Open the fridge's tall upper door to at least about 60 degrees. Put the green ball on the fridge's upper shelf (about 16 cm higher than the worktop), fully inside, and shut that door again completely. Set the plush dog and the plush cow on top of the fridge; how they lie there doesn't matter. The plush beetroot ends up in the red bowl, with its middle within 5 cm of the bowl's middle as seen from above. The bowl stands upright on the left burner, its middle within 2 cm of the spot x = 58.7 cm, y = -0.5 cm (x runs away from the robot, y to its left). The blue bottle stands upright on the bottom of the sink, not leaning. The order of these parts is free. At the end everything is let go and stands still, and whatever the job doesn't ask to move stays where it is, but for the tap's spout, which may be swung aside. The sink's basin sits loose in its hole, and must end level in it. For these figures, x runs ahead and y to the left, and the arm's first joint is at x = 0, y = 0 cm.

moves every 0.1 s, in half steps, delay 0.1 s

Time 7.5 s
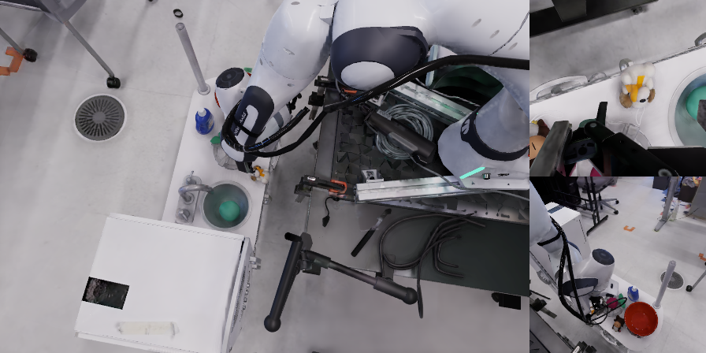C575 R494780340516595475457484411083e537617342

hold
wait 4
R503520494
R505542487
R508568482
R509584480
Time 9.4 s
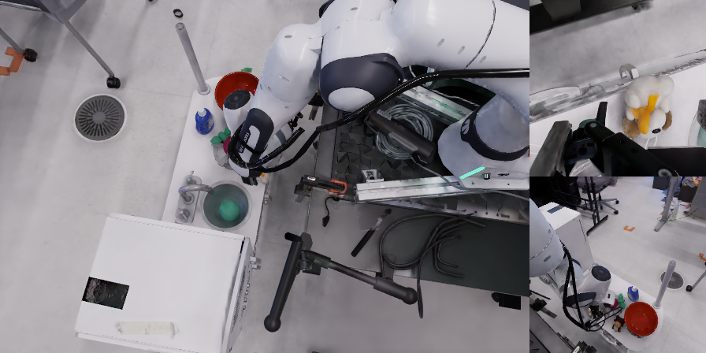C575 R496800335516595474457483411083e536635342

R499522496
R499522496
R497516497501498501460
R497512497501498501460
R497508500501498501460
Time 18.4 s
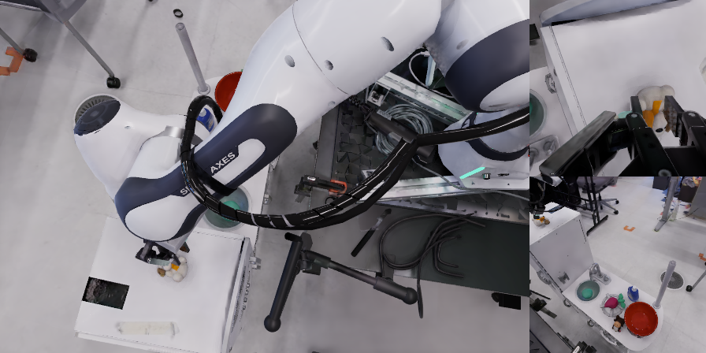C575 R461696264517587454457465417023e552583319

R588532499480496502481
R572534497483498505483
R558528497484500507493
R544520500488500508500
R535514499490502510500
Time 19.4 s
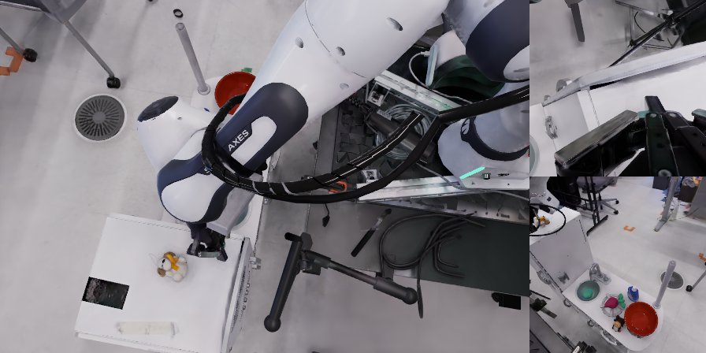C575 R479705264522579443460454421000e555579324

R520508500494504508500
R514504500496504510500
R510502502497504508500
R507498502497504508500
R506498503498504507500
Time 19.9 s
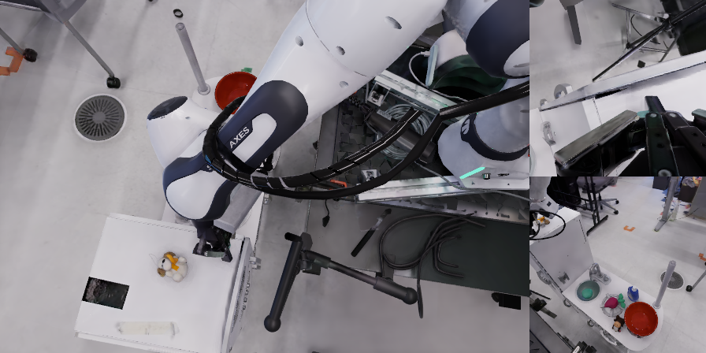C575 R481706263521578441460451422000e556578324

R506498503498504507500
R506498503498502507500
R506500503498502507500
R504498502
hold
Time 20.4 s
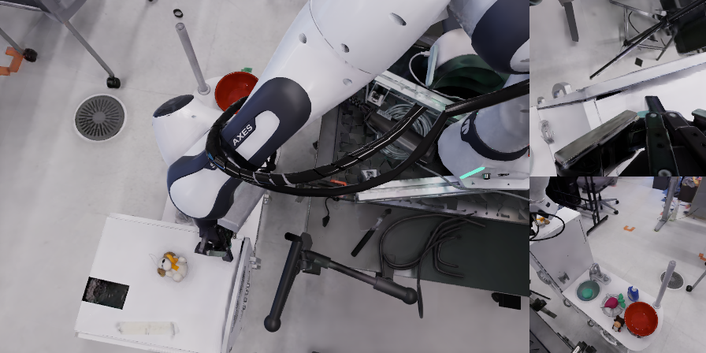C575 R481706264519578440460450423000e556577325

hold
hold
hold
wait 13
R511506497494500500500
R524510496487500501500
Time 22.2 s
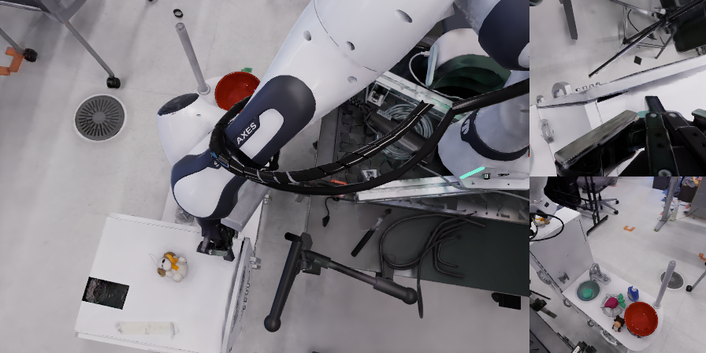C575 R482705264517578440461449423000e557576326

R545512493479498504500
R567514495473498506500
R579518493469498508500
R587522489467498509500
R590532484467498509500
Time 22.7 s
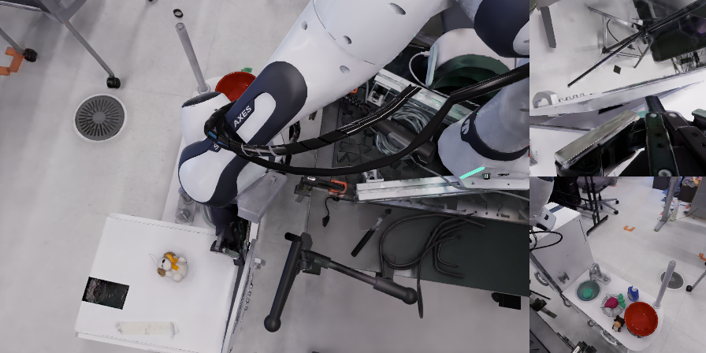C575 R488707261515568428463436433000e557577329

R588542479467498509500
R585544474466498511500
R583542471466498513500
R579534461466498513500
R576522455464498515500
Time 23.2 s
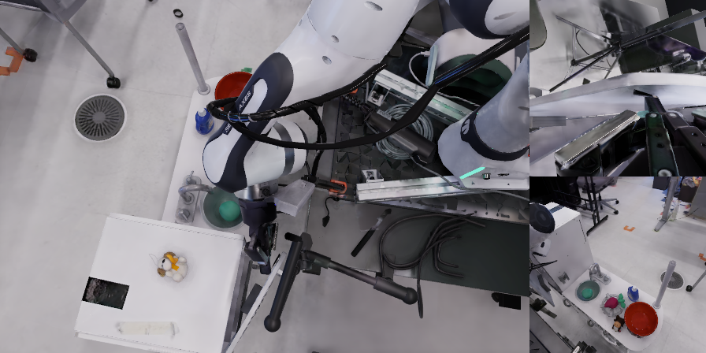C575 R502714257511552415468421448000e554581336

R571518441464498515500
R568516429464498515500
R549510445474498511500
R544500436479498507500
R539490427480500502500
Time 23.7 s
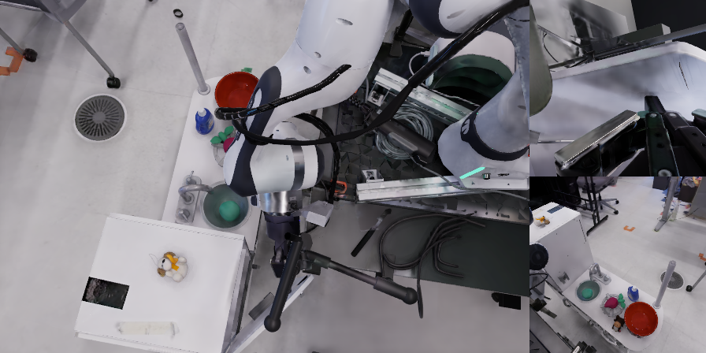C575 R512719247507537407475410463000e548589340

R527484441484500501500
R537480446485498495500
R542480454486498494500
R546480459485498493500
R545482466487496493500
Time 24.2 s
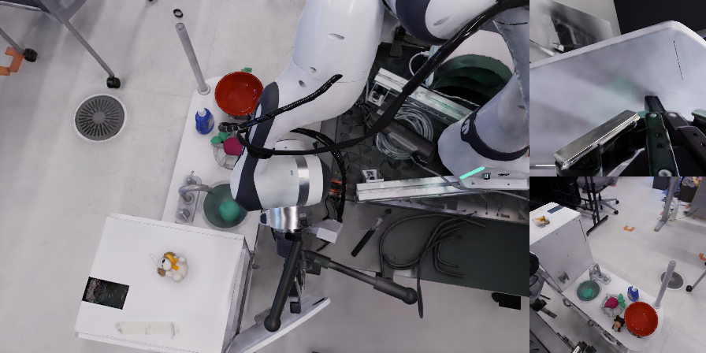C575 R517718237506529404474408471000e546594340

R545482471489496494500
R539484477490496496500
R537484481490498498500
R536484482490498498500
R536484482492496497500
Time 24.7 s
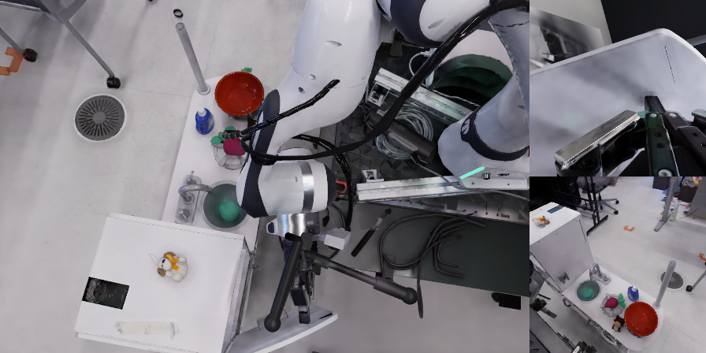C575 R521716232507523403472407475000e545595340

R534484484492496497500
R533484482493496498500
R529486487493498498500
R526488489494498500500
R521488493
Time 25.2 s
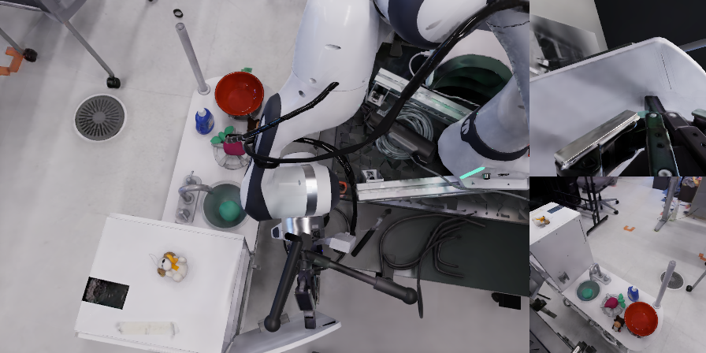C575 R524715230508521402471407478000e544596340

R520490495
R518490496
R518490496
R517492498
R511494500
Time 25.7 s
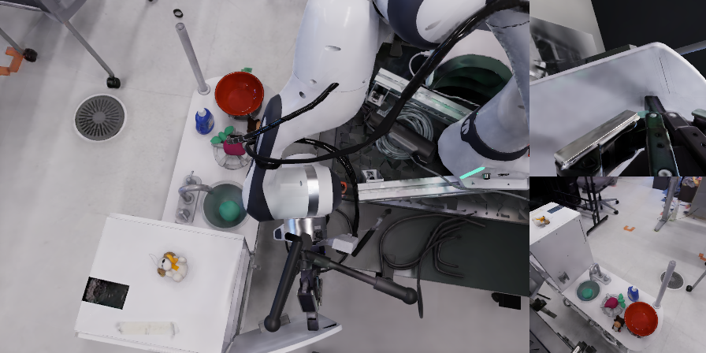C575 R525715229508519402471406479000e544596340

R507496502
R501496501
R500498503
R497498503
R497498503
R498498504
hold
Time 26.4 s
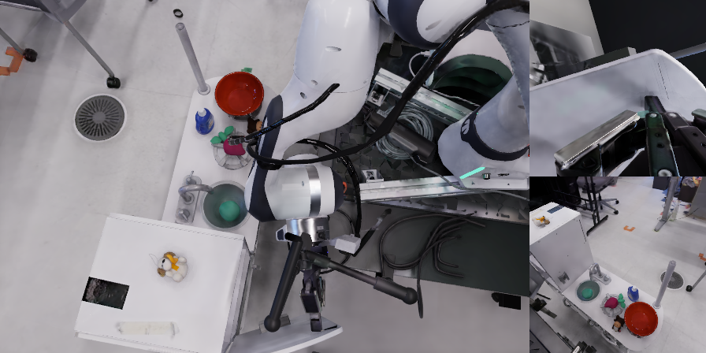C575 R526714229509518402471406480000e544596340

hold
hold
hold
hold
hold
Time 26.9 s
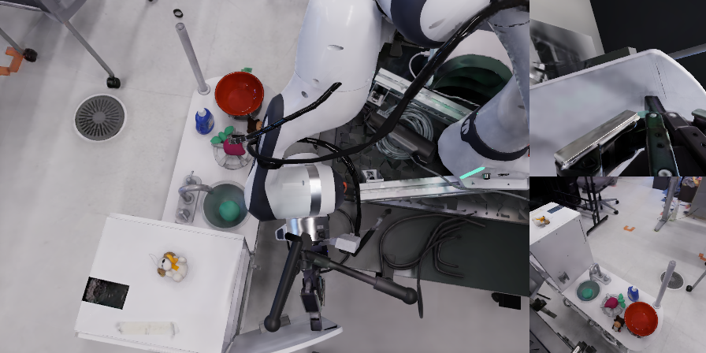C575 R526714230509519402472406479000e545595340

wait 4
R477506514504500499500
R455512529508502500500
R437516549514504503500
R428518563515504505500
R448514550513500505500
R453512555515500505500
R457512563515500505500
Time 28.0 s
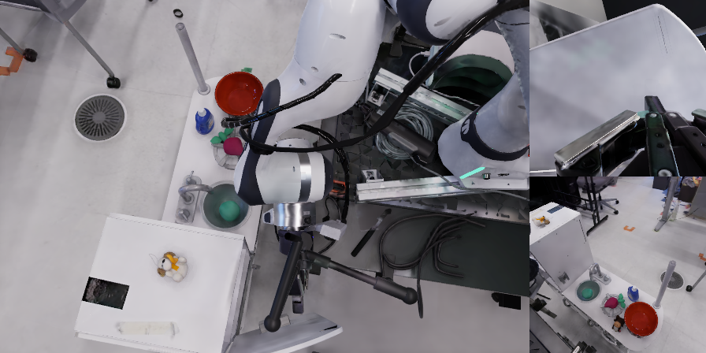C575 R517716238504525403473407475000e546592340

R468512553514500503500
R460502560521502505500
R455494565525502506500
R460492560525502506500
R462486570531502509500
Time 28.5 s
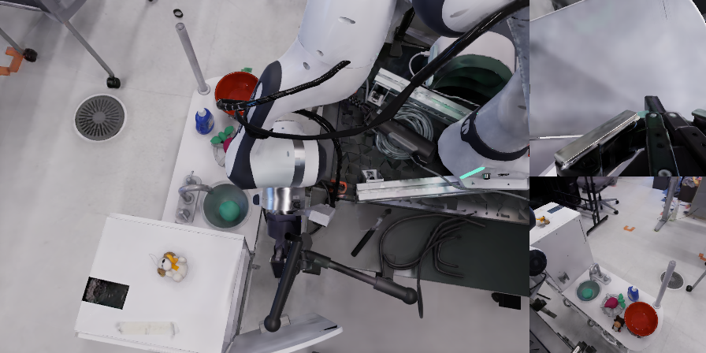C575 R509715247500533406476408468000e550587340

R466484580538504514500
R481492567532502511500
R487498576534500515500
R489508587536500518500
R494518583535500516500
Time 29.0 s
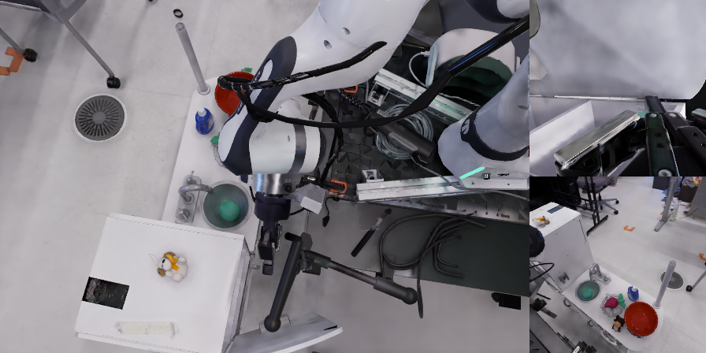C575 R501711258494547412483413454000e557578338

R496528592533498521500
R499538595535496525500
R499544595532494525500
R498552596532494525500
R495558596531492526500
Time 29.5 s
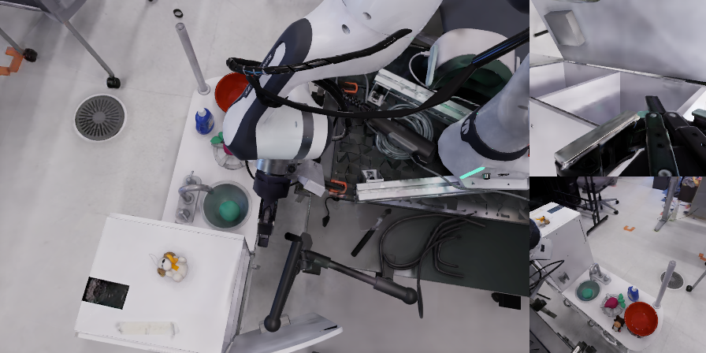C575 R498714273487561422494421439000e562573337

R491562597532492528500
R489568596532490528500
R488572594532490525500
R488578592531488523500
R491570569524490516500
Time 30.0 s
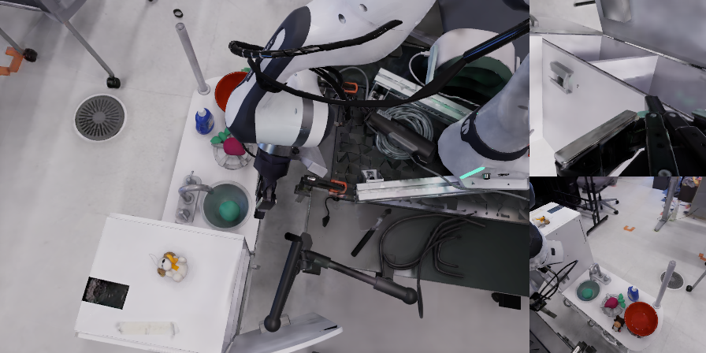C575 R496721289479571433509433427000e561573338

R484576568524490516500
R474584569525488518500
R468592577528486518500
R472584563522488515500
R469594557524486513517
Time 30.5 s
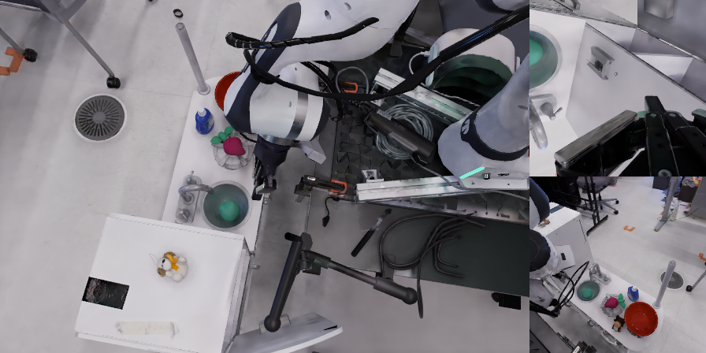C575 R494729301475576441520444420000e558577340

R466602554527484513517
R462612556531482512514
R468600545525486509505
R467608535527486508526
R463614530528486506526
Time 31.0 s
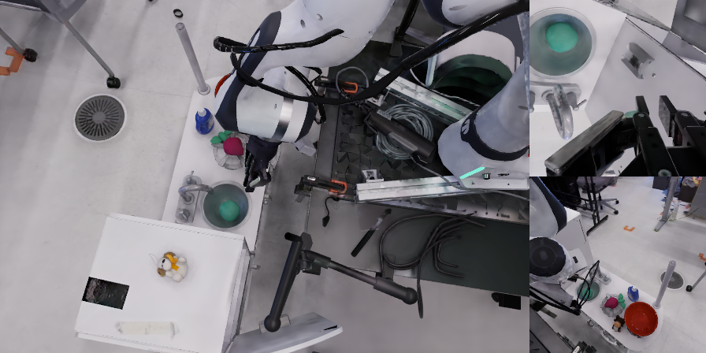C575 R488740310473581448531456416018e552585341

R457624530531484506526
R465610525525486503520
R467618520524486502534
R467624520524486502524
R464632520525486503522
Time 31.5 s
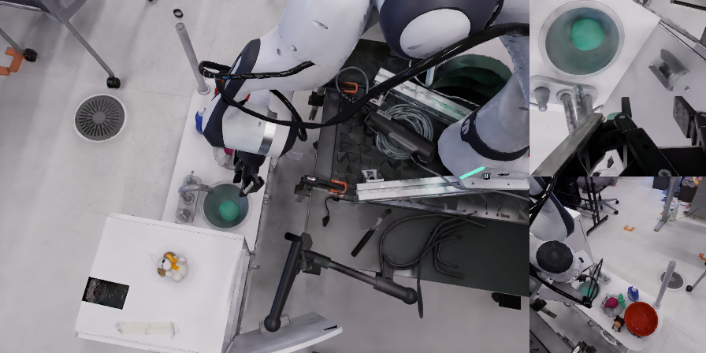C575 R482752312474586456539467414048e544596338

R473618521524488502515
R476622518523488501520
R477620516520488500514
R480616516520488500511
R483610517518490499500
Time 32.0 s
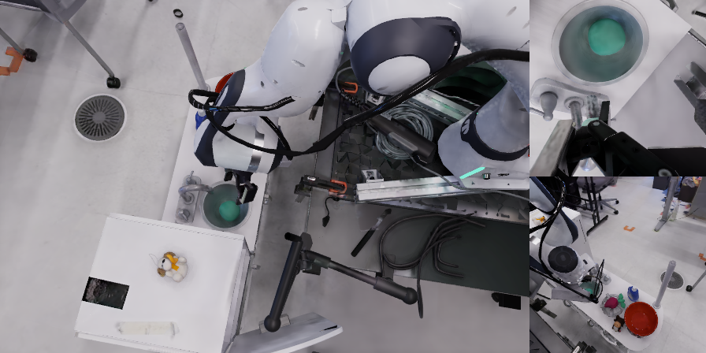C575 R477766312475589462544475414080e539608334

R488598517517492500500
R492588518516494499500
R495580518513496499500
R498574518513496499500
R501568518511496497500
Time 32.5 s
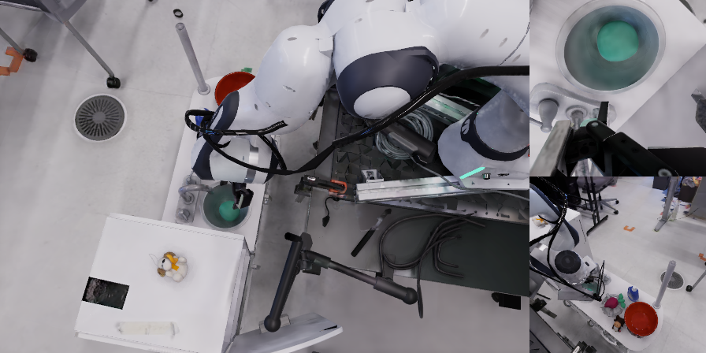C575 R473775311475590465548480415081e536618331

R502566520511498497500
R504566518511498497500
R505564517510500496500
R507560519510500496500
R509556519509500497500
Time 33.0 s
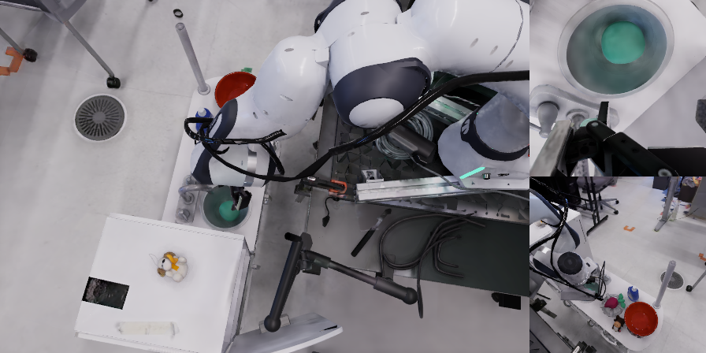C575 R472779311476591465550481415081e536622329

R509550519509500497500
R511546520509500497500
R511544520509500497500
R512544519509500497500
R514540514506500497500
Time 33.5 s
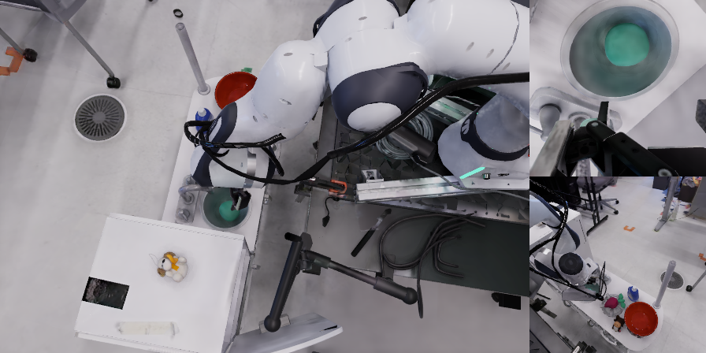C575 R472781312476591467550483415081e535624329

R511532509
R507520502
R499506499
R496496498
R496490498
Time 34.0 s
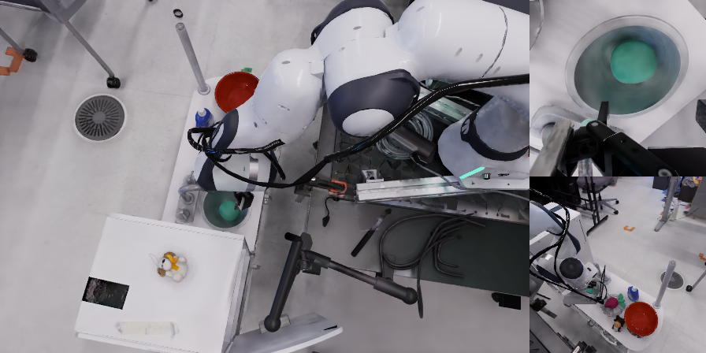C575 R474787313477592469550484415081e535629329

R499490501
R503492500
R504494499
R506494497
R506494497
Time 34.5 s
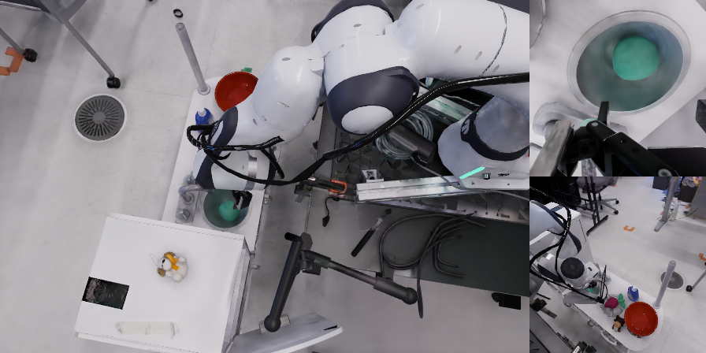C575 R473786313476592469549484414081e535629330

R506494497
R506494500
R506494500
R506494500
R506496500
R506498500
hold
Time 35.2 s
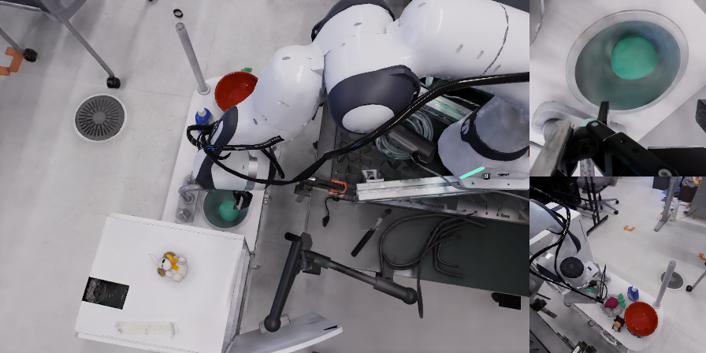C575 R473785313477592469549484415081e535628330

hold
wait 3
R493524496
R489546491503498500500
R486576488
R481602483504496499500
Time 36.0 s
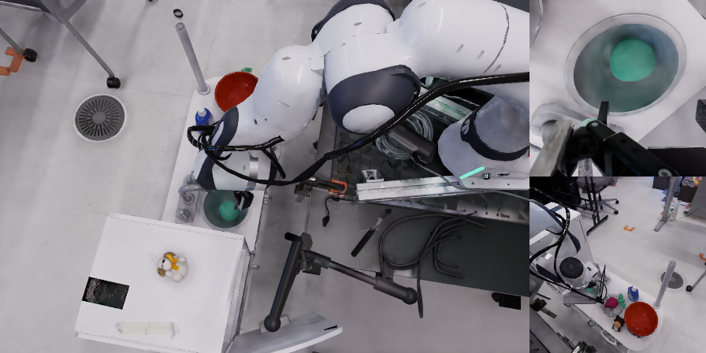C575 R474786313477592469550484415081e535629329

R479600484
R478604485
R476598487
R473588489501502501500
R473580492
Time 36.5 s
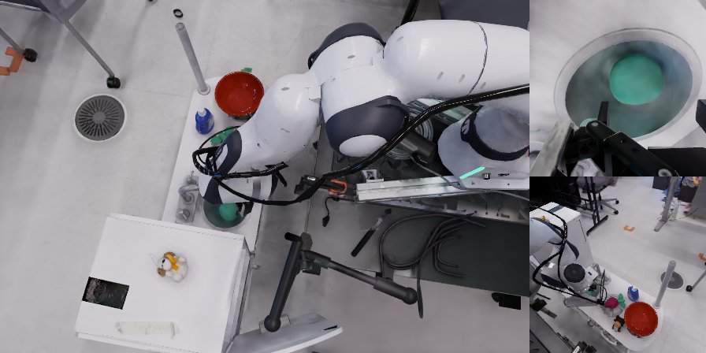C575 R474799311480593470553485416081e535641325

R476572492
R479562492
R482554492
R482548492
R483546494
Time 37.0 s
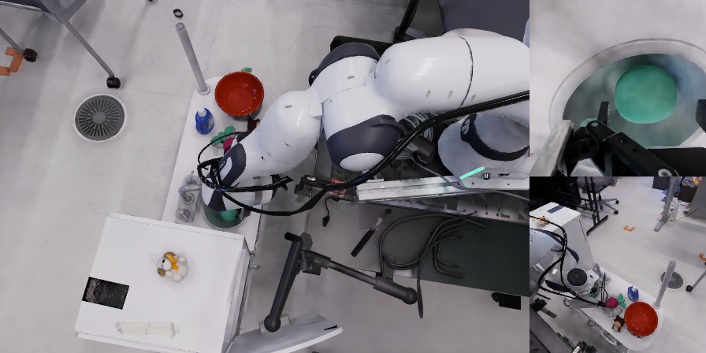C575 R472807310480594471553486416081e537650322

R483544494
R485544493
R487542493
R489536491
R490530493
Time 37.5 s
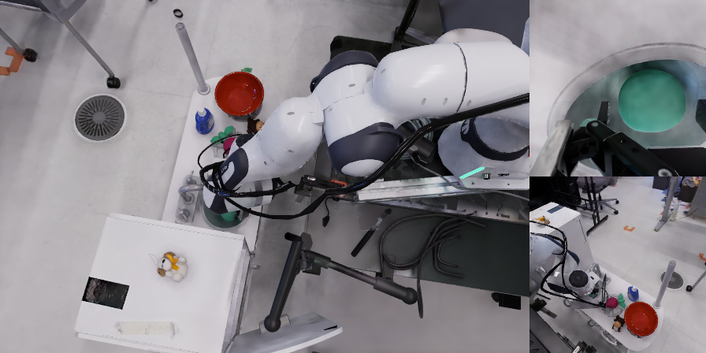C575 R471811310479594471553486416081e538654322

R489526494
R490522496
R490522496499502499460
R492522494499502499460
R493520496500502500460
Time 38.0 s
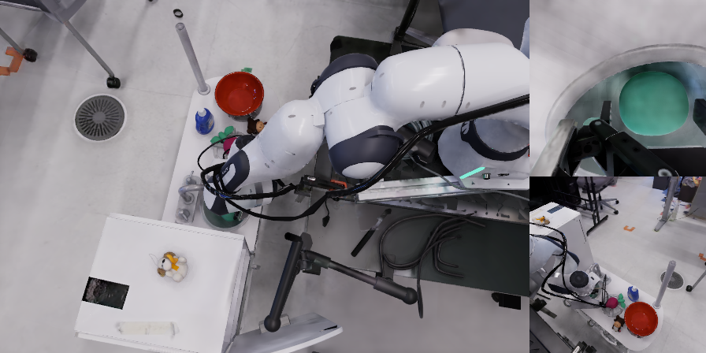C575 R471813310480593471552485416072e539656321

R493514496500502503460
R492506497499500501460
R494502500499500501460
R496502498500500500460
R499502499500500500460
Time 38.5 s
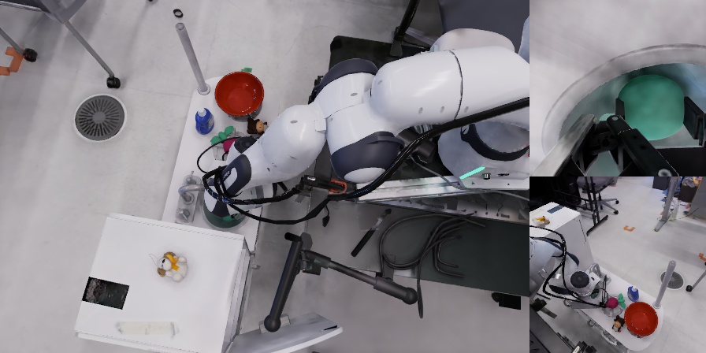C575 R470814309479593471552485416055e539659320

hold
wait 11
R503474503500502500490
R506446506500504500490
R514406503501510501490
R525368503503514500490
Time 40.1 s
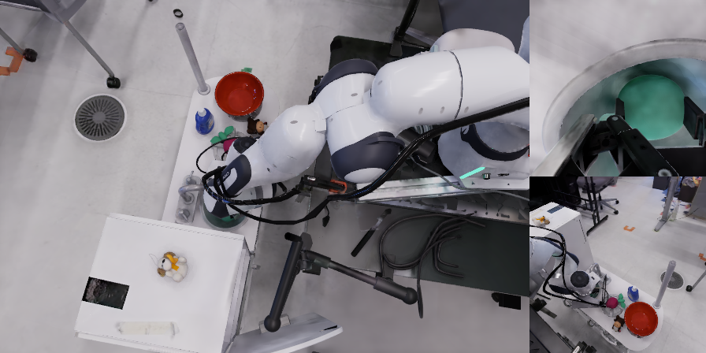C575 R470813309479593471551486415054e539657321

R533338497503518500490
R534362495501510499490
R541356494502510496490
R543348493504512496490
R541334488507518496490
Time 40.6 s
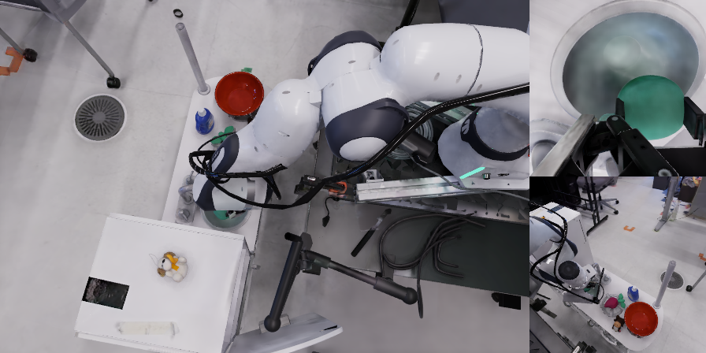C575 R469796308473593475541487410054e535641324

R538362491506512497490
R533352491507512496490
R534346495507516496490
R541330494509524495490
R543360495507518493490
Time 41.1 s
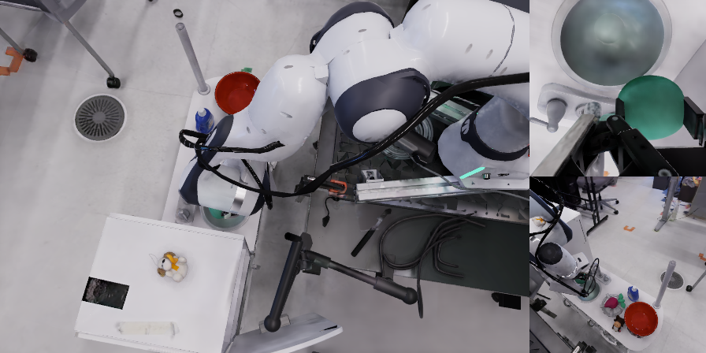C575 R468775305470593480527488405054e536623325

R548350495510520493490
R568348493509526489490e544362497
R588338491506534486490
R582368493505526487490
R595390495503524486490
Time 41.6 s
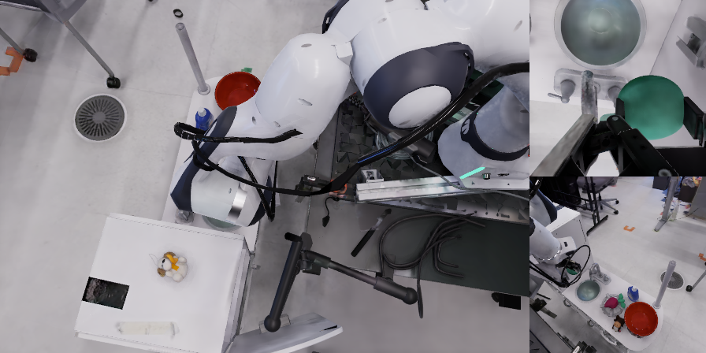C575 R471753301469594487510490401054e539607323

R609414501502524482490
R620426501499526479490
R628444492496526476490
R626454485492526474490
R619464483494524476490
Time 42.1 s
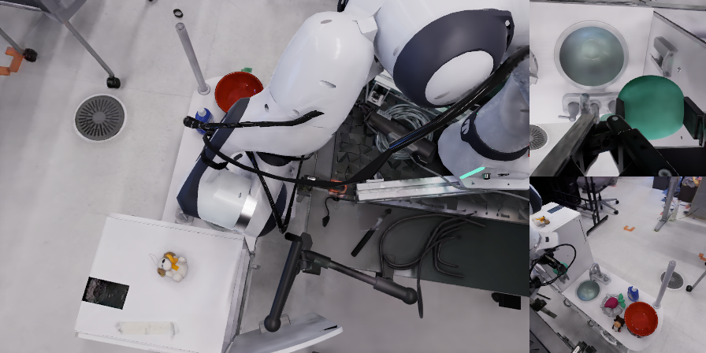C575 R483743296476596488491486401054e543597324

R612478473492524474490
R604488464491524476490
R593492464492520477490
R583502454489522477490
R573512444486524474490
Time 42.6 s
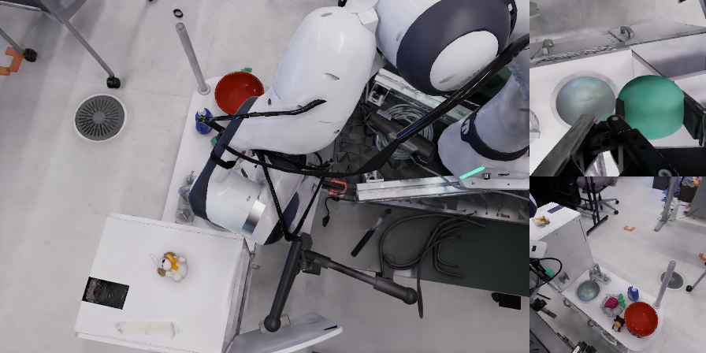C575 R497744287486597482472479406054e543597326

R559508458489518480490
R542514451485520481490
R530520447482524481490
R519520430474528481490
R512520417468532481490
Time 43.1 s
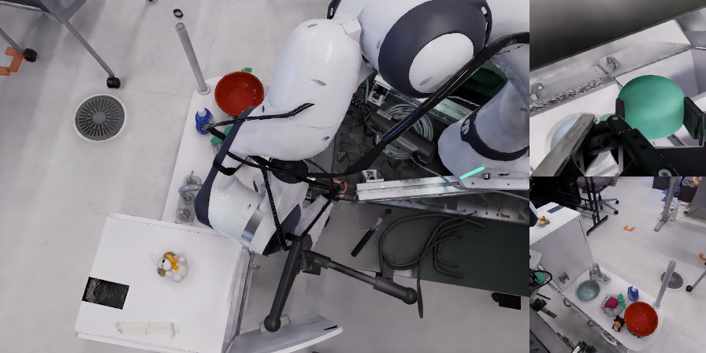C575 R503749276493596473456473414054e540604328

R503512414465534484490
R499502415465536486490
R493488418466534488490
R491478421468532489490
R488468423469532491490
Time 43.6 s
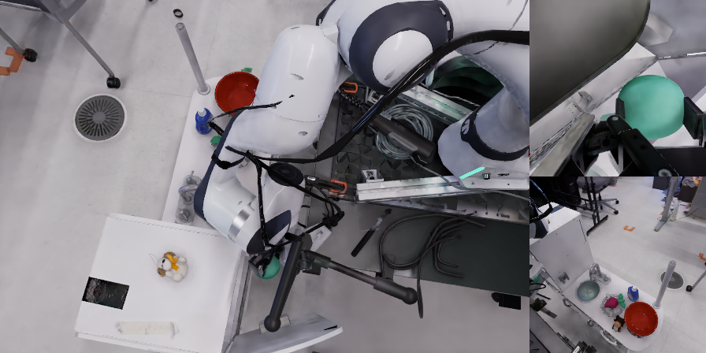C575 R501755261491589455436461434054e537615334

R486462428470532492490
R482460429469532494490
R480458430469530496490
R473462434469528502490
R468466437469528505490
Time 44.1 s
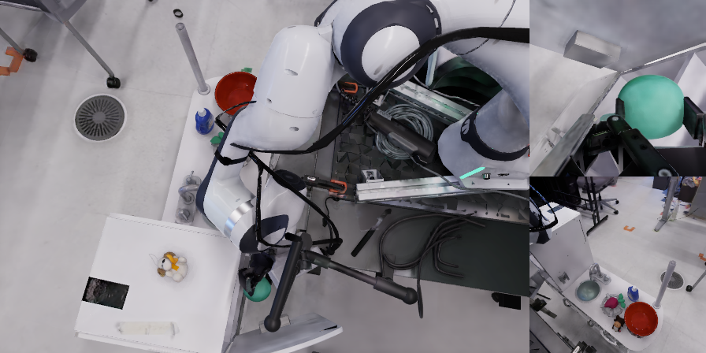C575 R495752248481579441423451459054e536620336

R465476445473524512490
R464482454476522515490e500492492
R463492467480518522490e500490483
R465500475487516527490
R469500482492512527490
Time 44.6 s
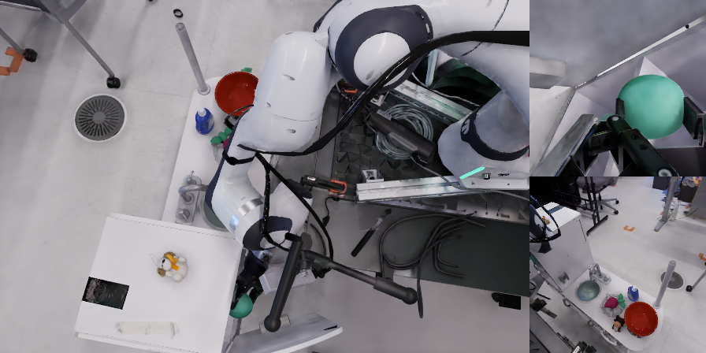C575 R484752239462564433424437483054e536623337

R478498488497508525490
R489490494501504518490
R490490498502502517490
R489488500504502513490
R489490500504500513490
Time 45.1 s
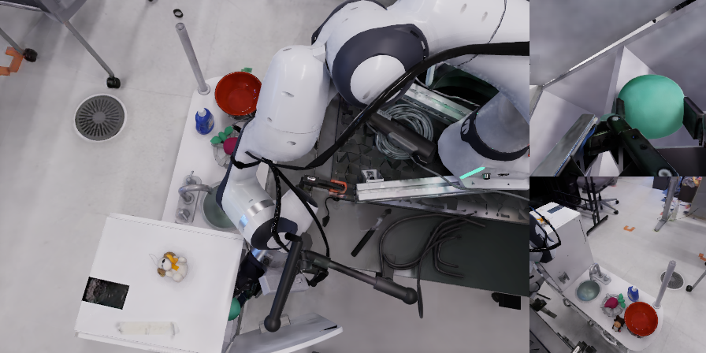C575 R477755238450554433431428493054e535625333

R493490498505500511490
R494490497507500510490e500484486
R496492496507500510490
R496492496507500510490
R494492494507500510490
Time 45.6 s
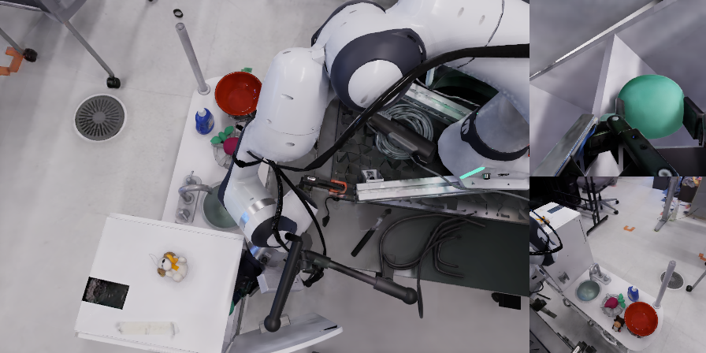C575 R473756239445551434436424495054e535627333

R499490496507498507490
R504490496507498504490
R507488496506496503490
R509488495506496503490
R511488495506496503490
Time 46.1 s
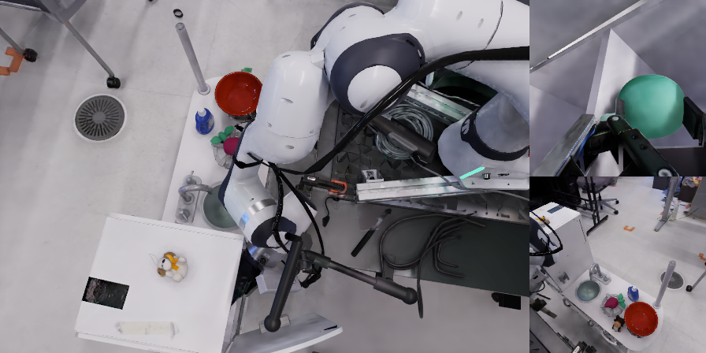C575 R471756239443549435437422496054e535627332

R511488495507496502490
R511488495507496502490
R511488495
R511488497
R508488500
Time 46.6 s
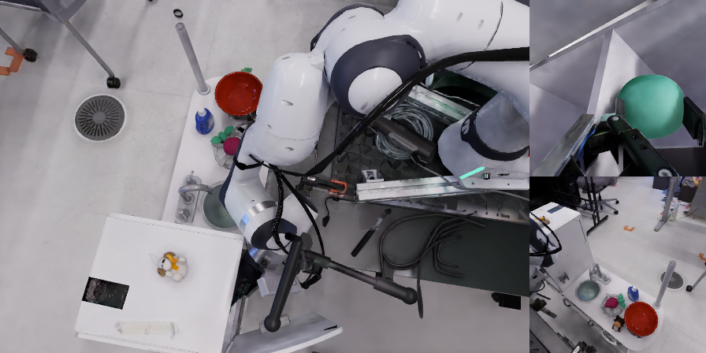C575 R472756238442550435439421494054e535627332

R508490503
R506492506
R506496506
R503500506
R501502504
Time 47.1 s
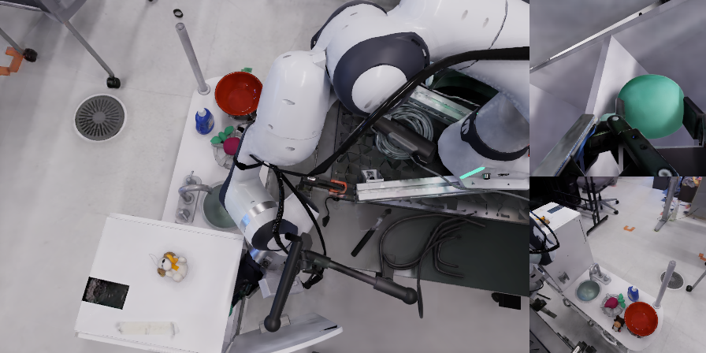C575 R473754238443551435439421492054e535625331

R498504504
R498504504
R499504501
hold
hold
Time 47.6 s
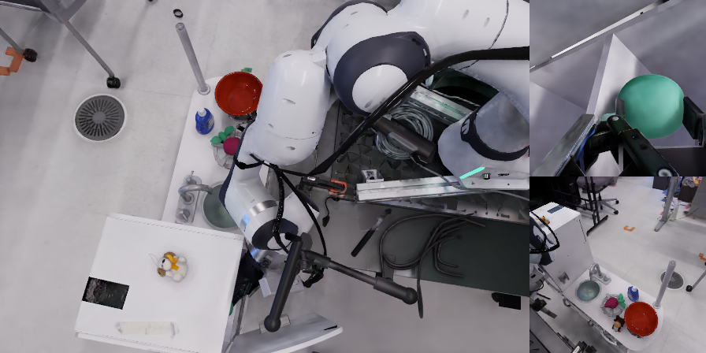C575 R473754238444551435439422491054e535625331

hold
R499502499497502500527
R499502499497502500527
R499502499497502500527
R499502499497502500520
R499500499497502500511
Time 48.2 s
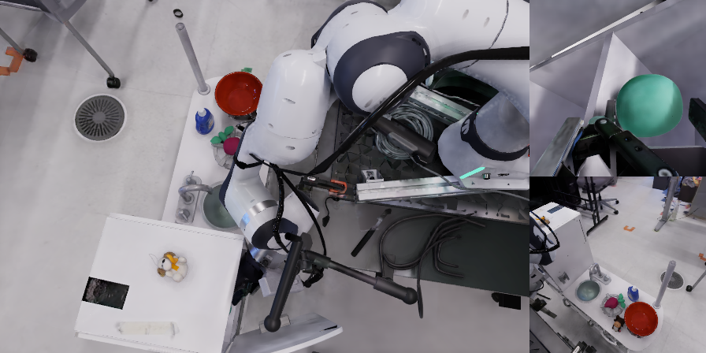C575 R473754239443551435438422492075e535625331

R500500497
hold
hold
R497498497
R497498497
hold
